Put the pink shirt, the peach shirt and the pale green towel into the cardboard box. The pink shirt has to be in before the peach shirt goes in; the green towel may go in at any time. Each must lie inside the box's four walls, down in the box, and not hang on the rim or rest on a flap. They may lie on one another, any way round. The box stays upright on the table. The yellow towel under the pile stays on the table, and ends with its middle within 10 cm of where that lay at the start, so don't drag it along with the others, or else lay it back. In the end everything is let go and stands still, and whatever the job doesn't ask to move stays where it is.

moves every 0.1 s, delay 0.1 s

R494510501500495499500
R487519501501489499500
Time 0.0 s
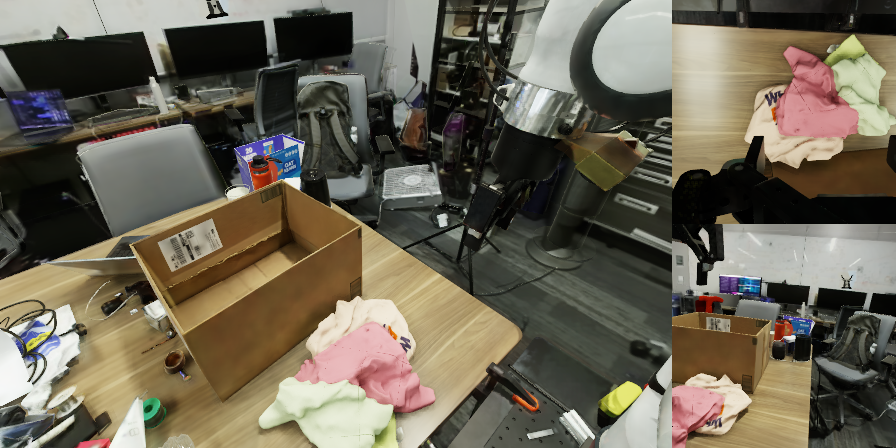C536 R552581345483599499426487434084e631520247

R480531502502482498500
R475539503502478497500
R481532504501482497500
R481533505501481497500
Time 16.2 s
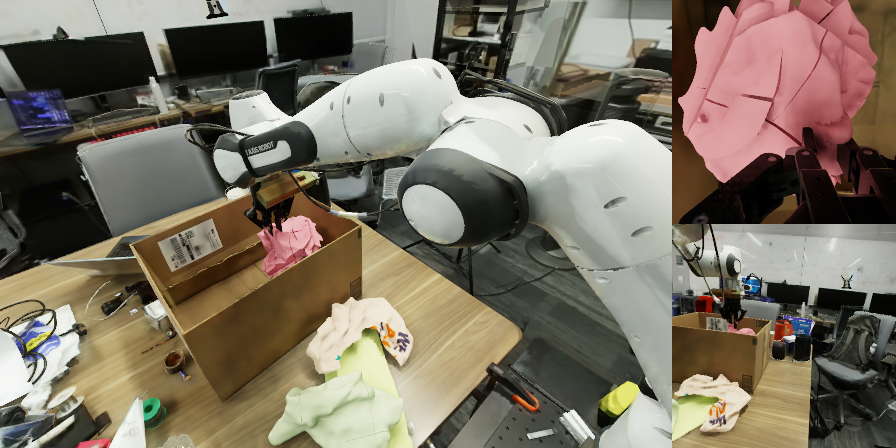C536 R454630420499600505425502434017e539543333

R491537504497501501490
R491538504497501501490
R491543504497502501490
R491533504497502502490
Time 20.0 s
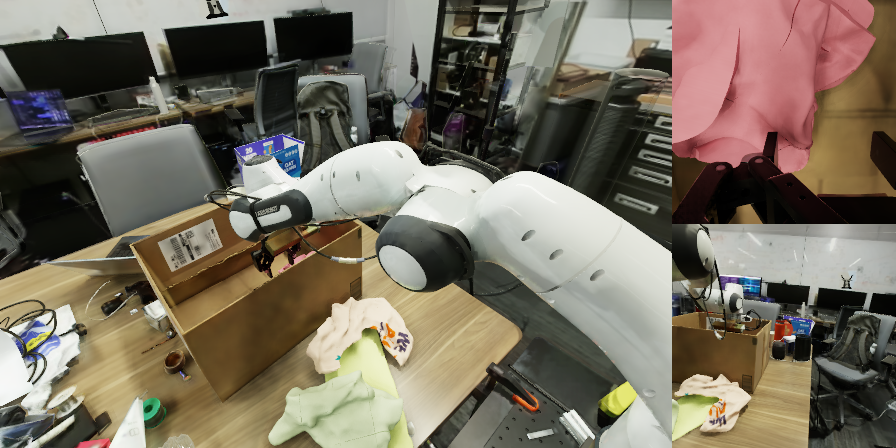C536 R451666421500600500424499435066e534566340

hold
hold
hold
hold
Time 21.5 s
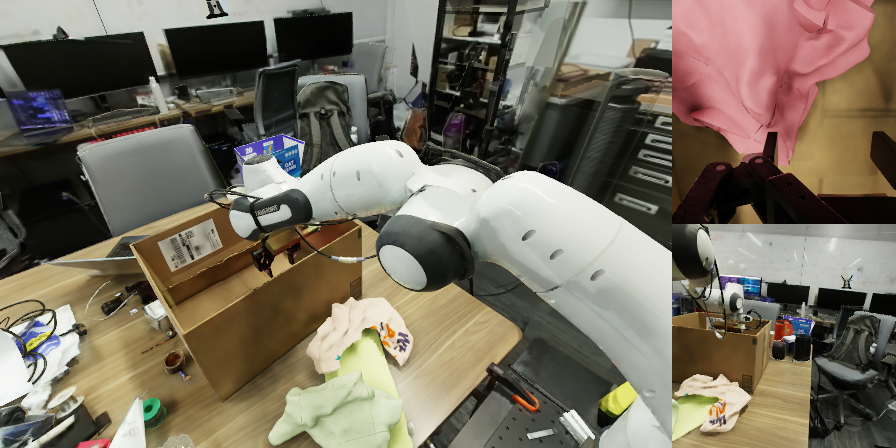C536 R452665422500600500424500435066e534565340

R505446494500496500500
R507430491500494500500
R509423489500493500500
R511421487500493499500
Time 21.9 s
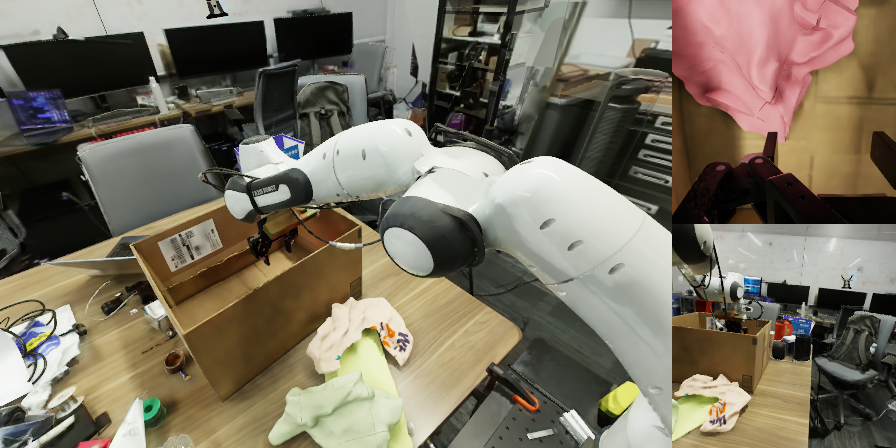C536 R451651422498600500427498432066e536557339

R515424486500491499500
R517427485501490499500
R526435483501485500500
R534442480501480500500
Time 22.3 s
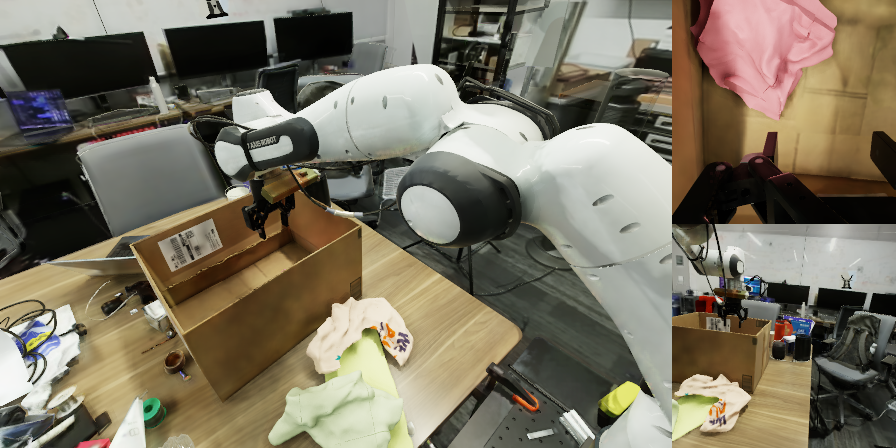C536 R454626419497600499433498425066e540543335

R541458476500477501494
R546470474500475501494
R537485479500481501500
R537493480501481502500
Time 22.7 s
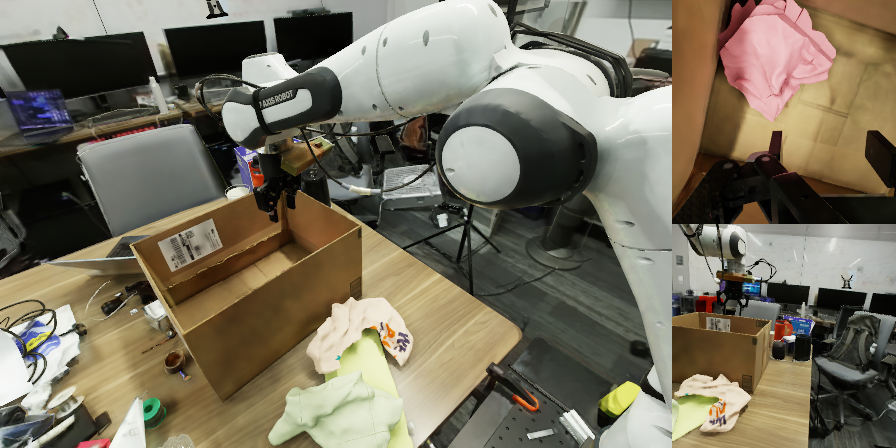C536 R464612415496600498451496413060e548529330

R537497481502478503500
R541501480502475503494
R545501479503474504495
R547501478503473504492
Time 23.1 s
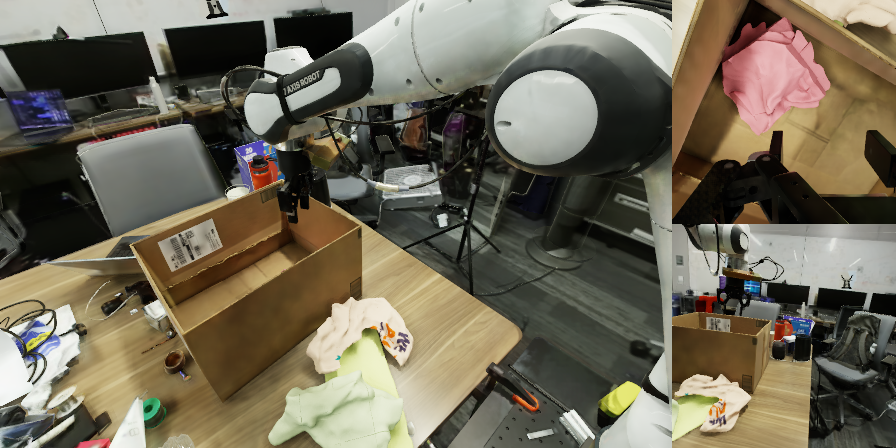C536 R474610410495600496471494405056e557519325

R547500478503473504500
R547500477503473504494
R546500477503473505500
R545500477502473505495
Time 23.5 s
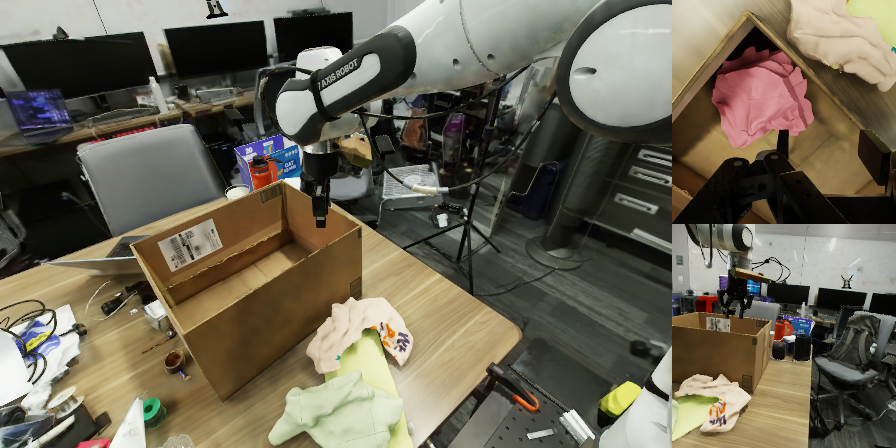C536 R488610404494600494498494400050e567511320

R544500478502473506500
R542500478502474506494
R541500479502474506500
R539503480503474506494
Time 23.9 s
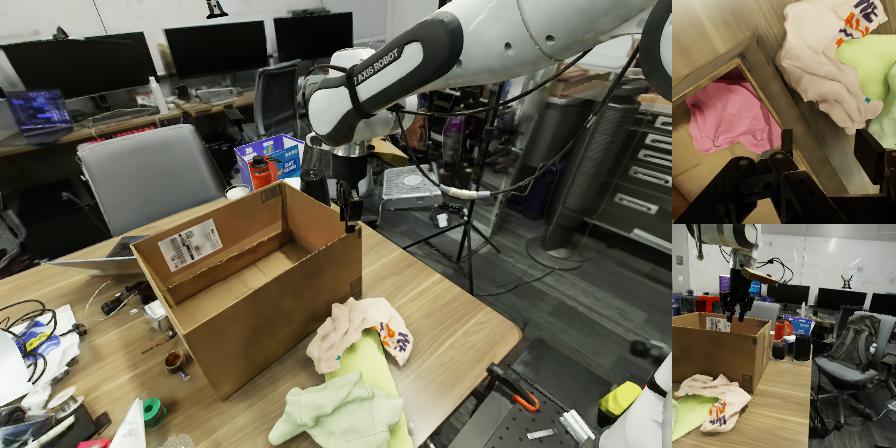C536 R502611398493599491525493403044e575506313

R538506481503474506500
R534517485503474506495
R530527488503474506500
R519523493503481505500
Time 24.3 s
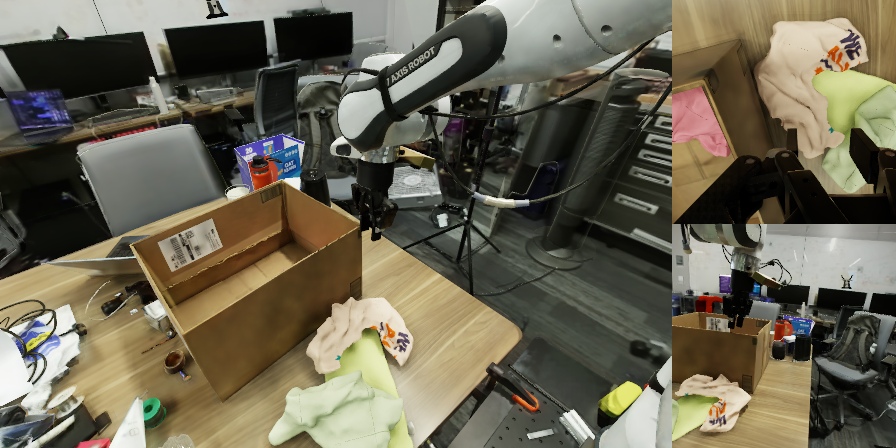C536 R514614392492599488550494414038e581503308

R510530499503486504500
R502535503503488504500
R498542506503488504500
R496536508502491503500
